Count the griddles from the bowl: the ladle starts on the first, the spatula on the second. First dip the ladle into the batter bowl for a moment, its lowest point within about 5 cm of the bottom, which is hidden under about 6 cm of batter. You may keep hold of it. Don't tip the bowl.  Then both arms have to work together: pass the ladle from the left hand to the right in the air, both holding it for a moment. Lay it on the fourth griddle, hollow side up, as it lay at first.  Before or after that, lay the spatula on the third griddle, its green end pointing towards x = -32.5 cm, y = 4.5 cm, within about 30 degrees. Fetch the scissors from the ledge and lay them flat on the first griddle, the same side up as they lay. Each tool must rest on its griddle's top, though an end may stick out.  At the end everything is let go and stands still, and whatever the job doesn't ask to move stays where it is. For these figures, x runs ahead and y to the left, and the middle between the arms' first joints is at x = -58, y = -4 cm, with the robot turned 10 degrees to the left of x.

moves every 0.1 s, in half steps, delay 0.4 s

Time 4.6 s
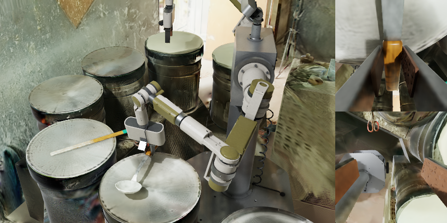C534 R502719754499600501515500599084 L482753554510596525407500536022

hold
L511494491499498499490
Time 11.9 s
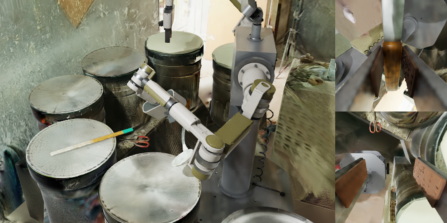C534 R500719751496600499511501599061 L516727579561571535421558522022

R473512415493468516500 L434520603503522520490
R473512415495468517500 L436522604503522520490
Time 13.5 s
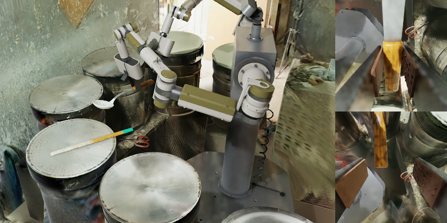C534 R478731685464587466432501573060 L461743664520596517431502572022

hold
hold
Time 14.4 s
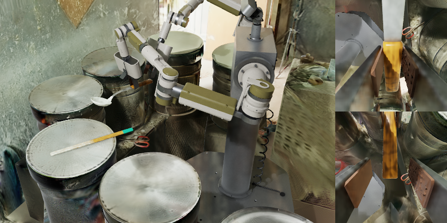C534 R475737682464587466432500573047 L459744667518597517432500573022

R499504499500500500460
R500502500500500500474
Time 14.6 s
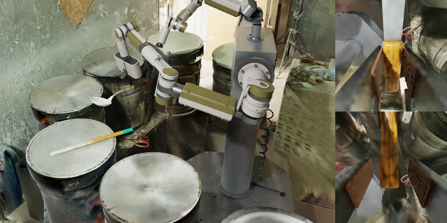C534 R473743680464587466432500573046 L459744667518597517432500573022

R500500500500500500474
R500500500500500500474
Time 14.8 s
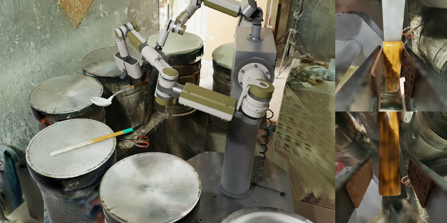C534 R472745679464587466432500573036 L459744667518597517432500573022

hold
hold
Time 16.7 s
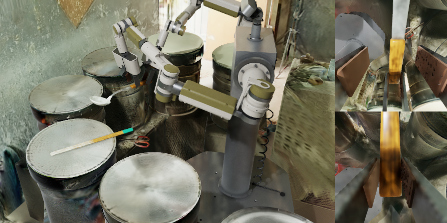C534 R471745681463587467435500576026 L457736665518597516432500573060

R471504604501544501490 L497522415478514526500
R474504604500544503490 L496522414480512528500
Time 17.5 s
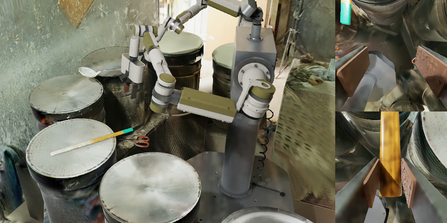C534 R461747720450587495488499599026 L455738635484598489445500584060

R479524596497540494490 L503530418487512523500
R485528587497536494490 L500528429491508519500
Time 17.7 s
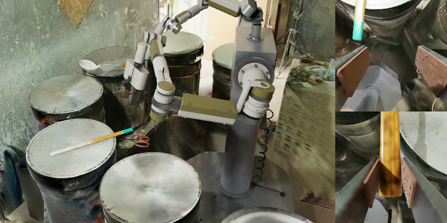C534 R458748732450587503505499600026 L455741626471594484450500587060

R491534557498522496490 L493528458496504510500
R497538530500510497490 L489530479
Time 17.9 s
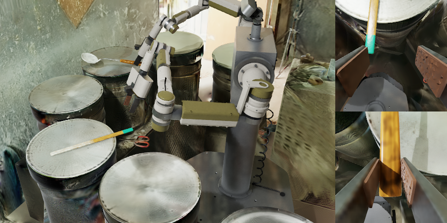C534 R455749743452587511522500598026 L455744616459589480455499589060

R499532513 L493516490
R500526503 L497504497
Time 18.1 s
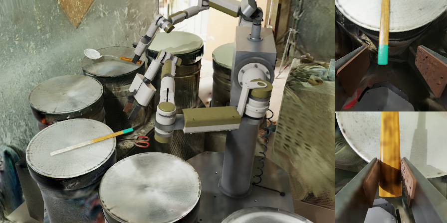C534 R453752753456588517536500593026 L455747607450584478458499591060

R501514499
R500506500
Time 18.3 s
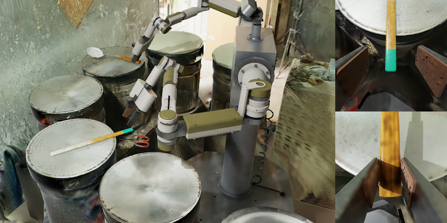C534 R452756759458589520543500590026 L454750603448582477459499591060

R500502500
hold
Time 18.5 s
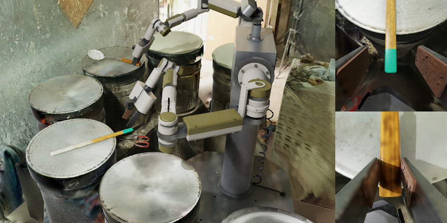C534 R452759760459589520544500590026 L454751603448582477460500591060

hold
hold
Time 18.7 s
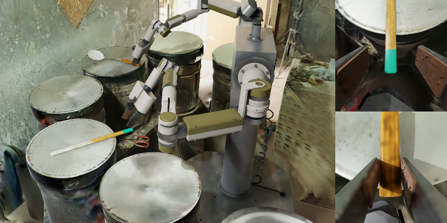C534 R452760760459589520544500590026 L454751603448582477460500591060

R500498500500502500526 L490512493500502500480
R500498500500502500526 L481526488500502500480
R501500499500500500516 L475540482500500500493
L470550483
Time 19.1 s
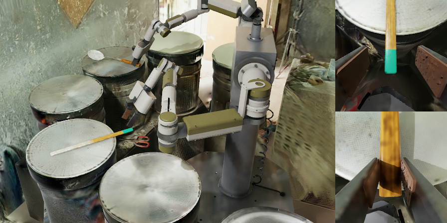C534 R452760760459589520544500590026 L454751603448582477460500591060

R501488499 L477540487
R503478500 L487526491
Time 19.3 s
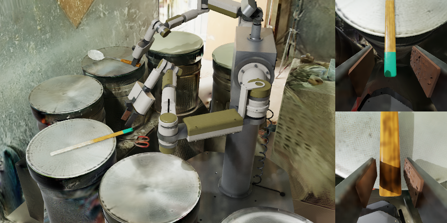C534 R452760760459589520544500590043 L452753602447582478460499592044

R504462498 L493514496500498500460
R507448496 L497504497500498500460
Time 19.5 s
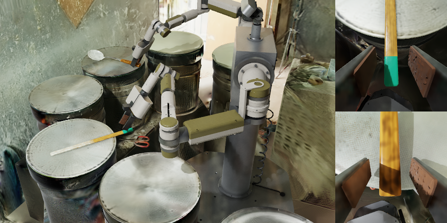C534 R452760760459589520544500590051 L449757601447582478461499592041

R507440496 L500500500500500500482
R507440496 L500500500500500500482
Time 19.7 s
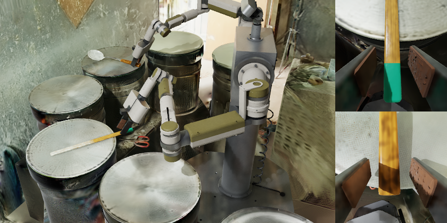C534 R452759760459589521545500589051 L447761599448582478460499592040

R506456497 L500500500500500500482
R503470497
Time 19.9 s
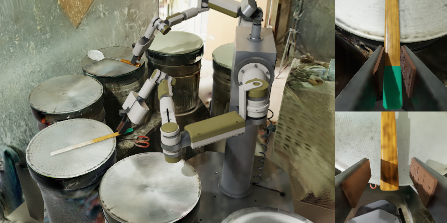C534 R453755760459589521545500589051 L446762599448582478460499592019

R501486499
hold
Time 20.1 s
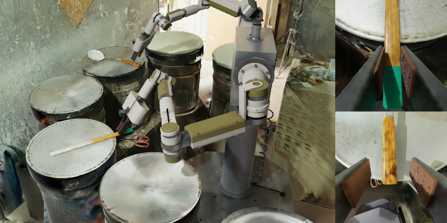C534 R454748759459589521545500589051 L446762599448582478460499592019

hold
hold
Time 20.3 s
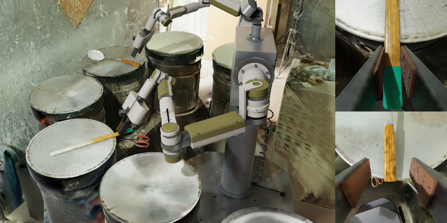C534 R454744759459589521545500589051 L446762599448582478460499592019

L500488500
L500478500
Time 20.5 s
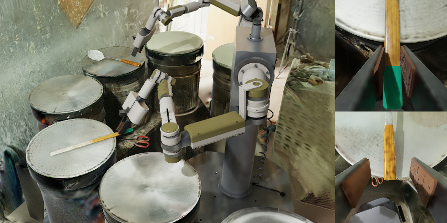C534 R455743759459589521545500589051 L446762599448582478460499592019

L499464501
L500452500
L500458500
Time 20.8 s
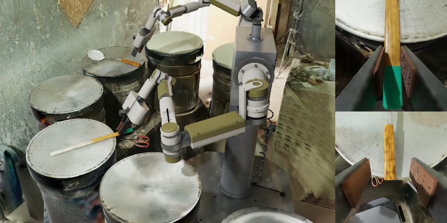C534 R455743759459589521545500589051 L446762599448582478460499592019

L497468500
L500484500
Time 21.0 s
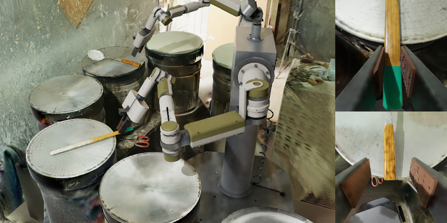C534 R455743759459589521545500589051 L446759599448582478460499591019

L500496500
hold
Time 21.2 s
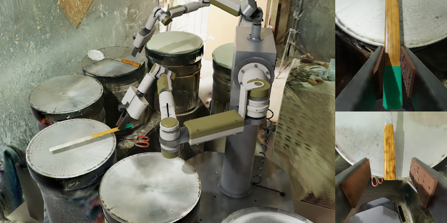C534 R455743759459589521545500589051 L446754599448582477459499591019

hold
R508506491 L492496512499504501490
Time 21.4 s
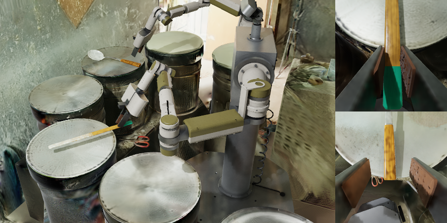C534 R455743759459589521545500589051 L446752599448582478460499591019

R518514481500498497500 L485492525497508503490
R534532461501496493500 L471490552497514503490
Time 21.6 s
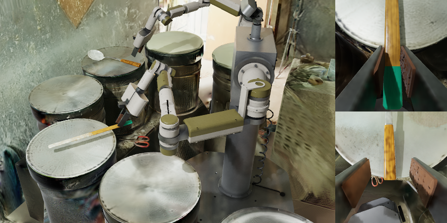C534 R455743759459589521545500589051 L446751599448582478460499591019

R548546446501496490500 L457488572497520503490
R552566436501494490500 L449492589497526503490
R551580430500494489500 L444496601499530501490
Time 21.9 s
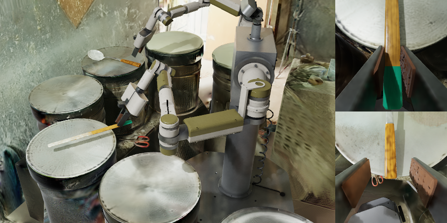C534 R456743758459589521545500590051 L445751600447582478461500592019

R536598438500492489500 L443498602500528500490
R519610447500492489500 L443498602500526500490
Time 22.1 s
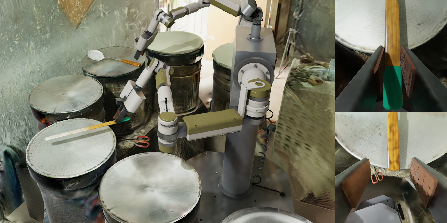C534 R460747753461590521544498590051 L441750606445581480467501595019

R510618457498492490500 L443498602499526501490
R502618463497492492500 L445498602499528501490
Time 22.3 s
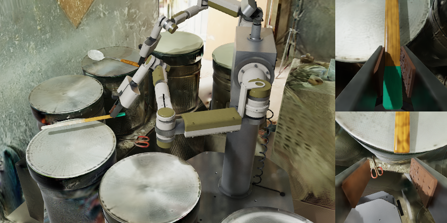C534 R465755746465591520542496591051 L435749616442580486478501598019

R500620467498494490500 L450504601497526500490
R502624469498494490500 L448508599500524500490
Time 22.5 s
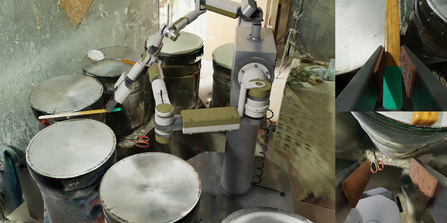C534 R469765740468593519538494592051 L428749628441580492489501599019

R498622470497494492500 L452512595500524497490
R499622469496492493500 L456516591500522494490
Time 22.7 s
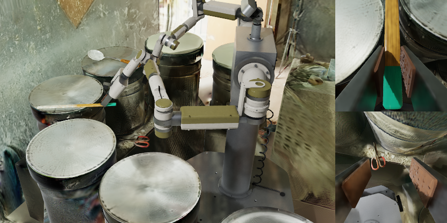C534 R469778735470594517536494593051 L422748639440580498500502600019

R496622472497492494500 L466518580503518494490
R498624473497494494500 L476520573504518496490
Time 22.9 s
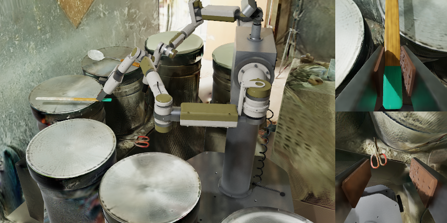C534 R469790732473595516533494594051 L416748650439579504510503599019

R496620475496492499500 L485528549503512500490
R495622479496492499500 L495534526503504500490
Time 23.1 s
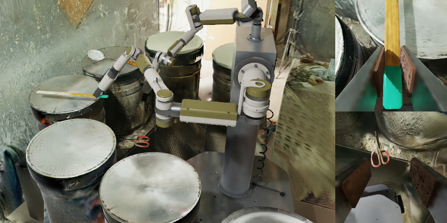C534 R468803729474596514531494595051 L410749660441580509519503598019

R499624483496492499500 L499532510
R501622484496492502500 L501526501
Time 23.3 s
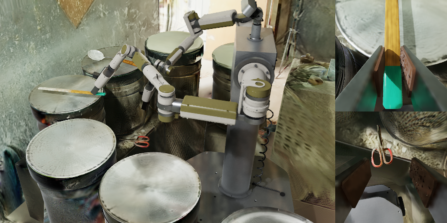C534 R467816726475596512528495596051 L407751668444581515527501596019

R504608487497492500500 L500514500
R507598493497494500500 L500504500
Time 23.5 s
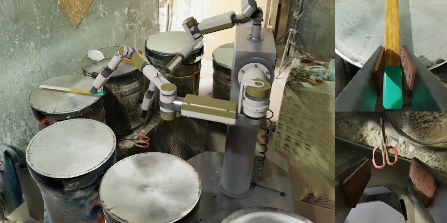C534 R465829723475596510525497597051 L405755673444581518530500595019

R503568494
R499540499
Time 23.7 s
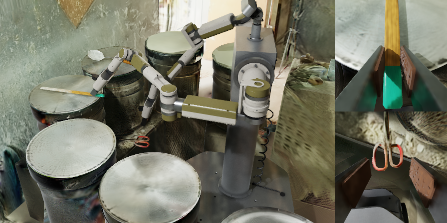C534 R465842722474596507522499598051 L405758673445581518530499595019

R499518499
R501504499
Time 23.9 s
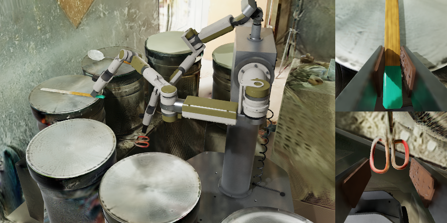C534 R465853720474596505519500598051 L405759673445581518530499595019

hold
hold
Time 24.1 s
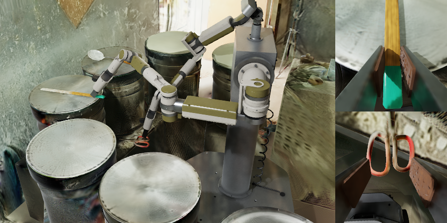C534 R465860720474596504518500598051 L405759673445581518530499595019

R496512504500500500488 L500500500500500500528
R492522506500500500488 L500498500500500500528
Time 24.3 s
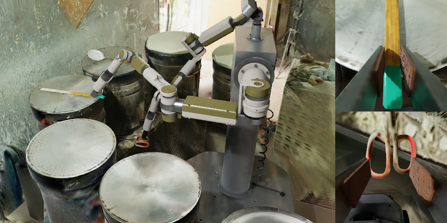C534 R465861720473596504518500598051 L405759673445581518530499595019

R490536505 L500498500500500500516
R487548505
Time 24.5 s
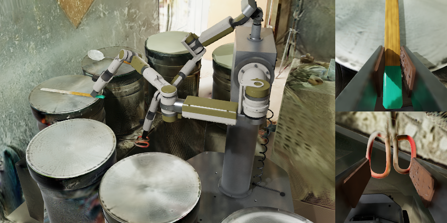C534 R465861720473596504518500598051 L405759673445581518530499595019

R492540503 L503490500
R494528500 L504480498
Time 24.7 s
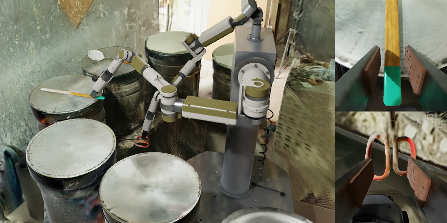C534 R464862721473596505518500598042 L405759673445581518530499595038

R496520499 L506462497
R496516499 L510448495
